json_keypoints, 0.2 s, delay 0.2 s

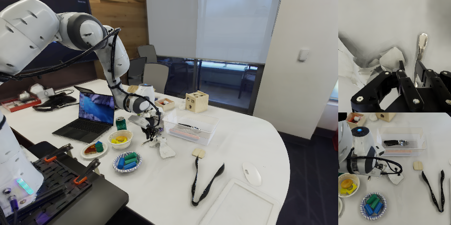R 597 -65 41, 0 1 -100, 12 99 1, 28. Camera -49 -614 642, 76 47 -45, 52 -85 -2
{"arm": {"points": [597.7, -66.4, 160.7, 594.6, -88.8, 40.4, 600.4, -41.2, 40.9]}}

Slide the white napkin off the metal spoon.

{"arm": {"points": [581.7, -85.7, 183.8, 578.5, -109.3, 63.8, 584.8, -62.0, 63.8]}}
